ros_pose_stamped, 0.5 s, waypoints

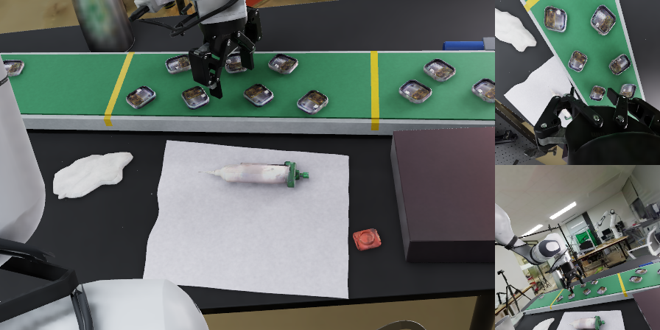R 598 -40 96, -3 0 -100, 85 -52 -3, 79. Camera -123 -204 748, 63 14 -76, 9 -99 -11
pose: {position: {x: 0.5981, y: -0.0401, z: 0.0960}, orientation: {x: -0.873, y: -0.487, z: 0.013, w: 0.009}}
gripper: {position: 0.0790}

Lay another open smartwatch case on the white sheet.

pose: {position: {x: 0.5925, y: -0.1513, z: 0.0949}, orientation: {x: -0.902, y: -0.433, z: 0.000, w: 0.000}}
gripper: {position: 0.0868}
